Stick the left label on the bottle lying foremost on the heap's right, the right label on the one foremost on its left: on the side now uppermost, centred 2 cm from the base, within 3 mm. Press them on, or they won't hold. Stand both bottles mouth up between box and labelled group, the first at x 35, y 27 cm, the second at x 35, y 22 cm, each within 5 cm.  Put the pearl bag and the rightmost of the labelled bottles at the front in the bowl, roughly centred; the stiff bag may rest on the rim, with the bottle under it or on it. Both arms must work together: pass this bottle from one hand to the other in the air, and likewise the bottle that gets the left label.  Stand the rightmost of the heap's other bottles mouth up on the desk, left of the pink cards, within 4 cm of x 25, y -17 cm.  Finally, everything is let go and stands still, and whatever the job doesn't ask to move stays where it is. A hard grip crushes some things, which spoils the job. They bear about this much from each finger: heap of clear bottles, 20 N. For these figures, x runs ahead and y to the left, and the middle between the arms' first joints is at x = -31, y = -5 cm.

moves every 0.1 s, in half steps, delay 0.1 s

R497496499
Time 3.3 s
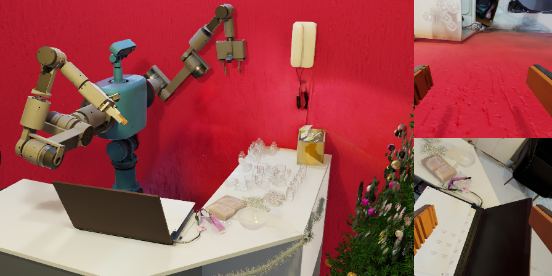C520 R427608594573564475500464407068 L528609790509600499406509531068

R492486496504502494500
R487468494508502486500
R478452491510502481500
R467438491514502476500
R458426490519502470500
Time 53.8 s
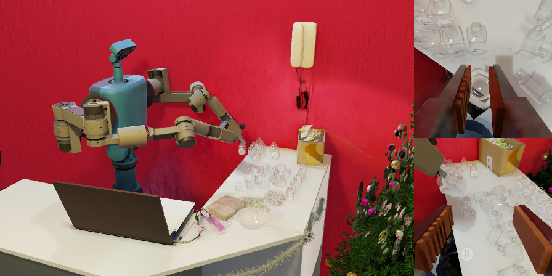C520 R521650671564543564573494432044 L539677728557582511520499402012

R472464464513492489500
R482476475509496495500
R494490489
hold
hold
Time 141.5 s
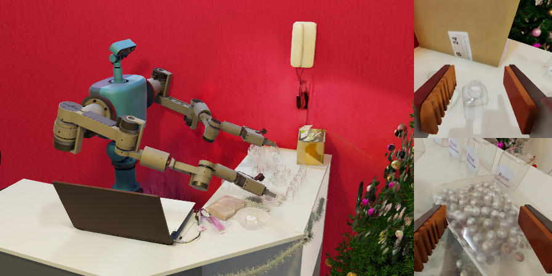C520 R559696637585549520532482407052 L575681732592538505509490401034

hold
R500502500
R500504500
R500504500
R500500500
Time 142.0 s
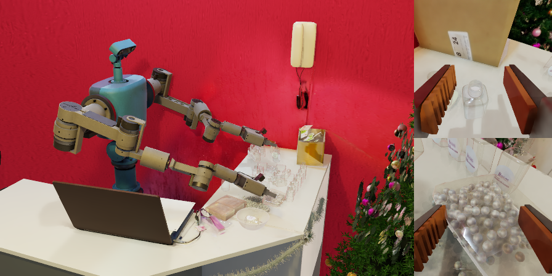C520 R559696637585548519532482407052 L575680732592538505509490401034

hold
hold
hold
R500502500500500500495
R500502500500500500495
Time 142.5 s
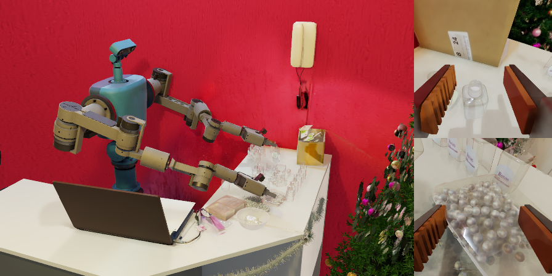C520 R559696637585548519531482407051 L575680732592538505509490401034

R500502500502500499495
R500502500502500499495
R499502496500510504500
R498500494497518510500
R499500492495518508500
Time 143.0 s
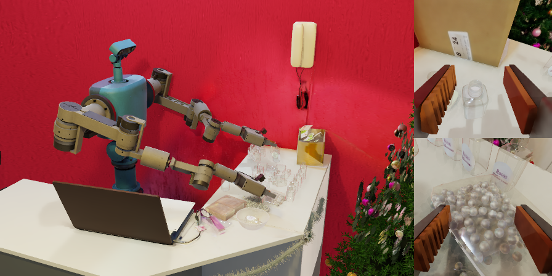C520 R559696637585550515526484405046 L575680732592538505509490401034

R499500492494518507500
R500498494495518504500
R500498496497518503500
R500498496498516501500
R501498497497516499500
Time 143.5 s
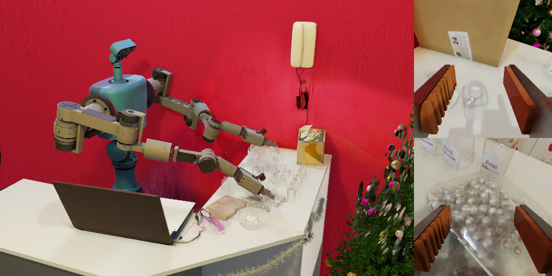C520 R559697635584555499509484402046 L575680732592538505509490401034

R500500496497518497500
R500498496496516495500
R500498496497516492500
R500498496498516490500
R500498494493514488500
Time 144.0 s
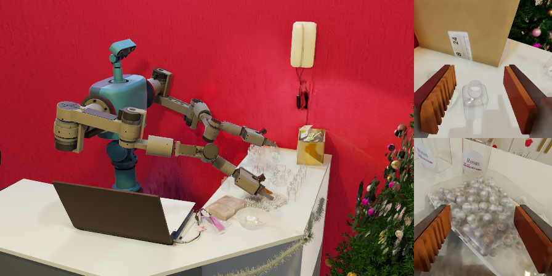C520 R559697633585551484491484402045 L575680732592538505509490401034

R499498496495516487500
R499498498494514485500
R500498496492514484500
R502498512506502493500
R507494530518490502500
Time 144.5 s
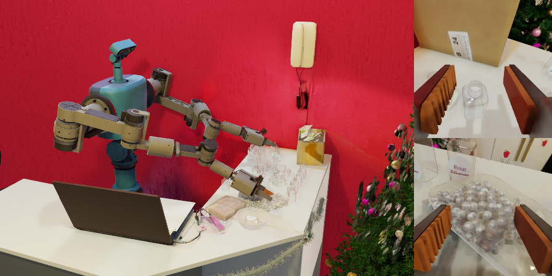C520 R559697633587540472476484404045 L575680732592538505509490401034

R506494523523490504500
R501496525521490505500
R499494526519488506500
R499496520513490506500
R492496518508492504500
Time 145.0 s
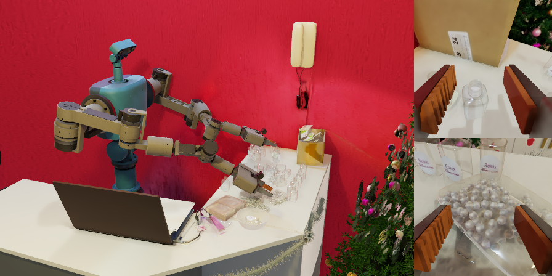C520 R559696640587548488487500401045 L575680732592538505509490401034

R487498522502488506500
R489498521500488506500
R487498516501492504500
R484498514501492504500
R487498511501492502500
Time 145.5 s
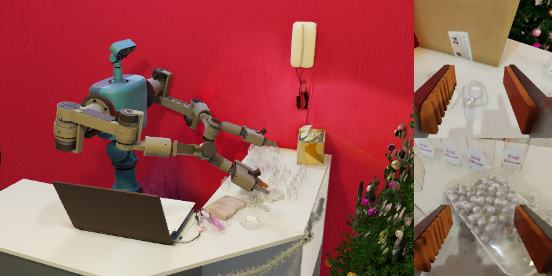C520 R556696646585552498497502400045 L575680732592538505509490401034

R489498510501494502500
R488500509501496502500
R493500505
hold
R502488499
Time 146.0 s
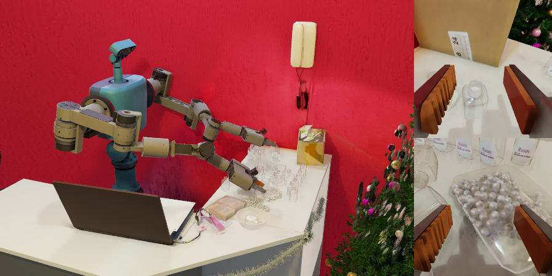C520 R553696648584554502501502400045 L575680732592538505509490401034

R502478499
R500464500
R500454500
R502472499
R502492499
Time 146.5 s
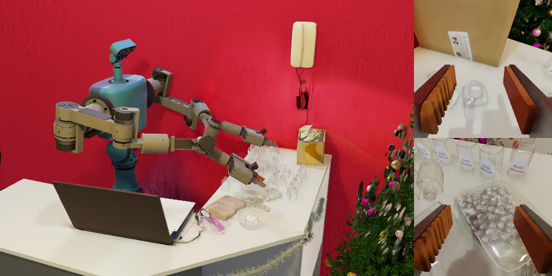C520 R553689648584554502500502400045 L575680732592538505509490401034

hold
hold
R500500494503494509523
R499504485509488518523
R501502485515488518505
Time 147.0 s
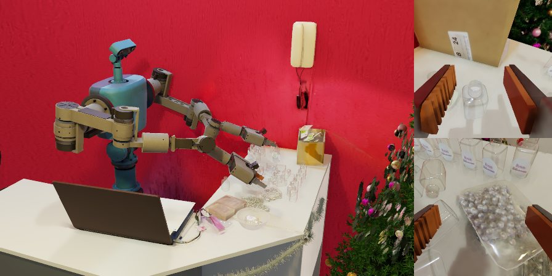C520 R553689647581558506505503400065 L575680732592538505509490401034

R501502480516488513500
R502500493511492507500
R502500493509494501500
R500502489511490500500
R501502491511492502500
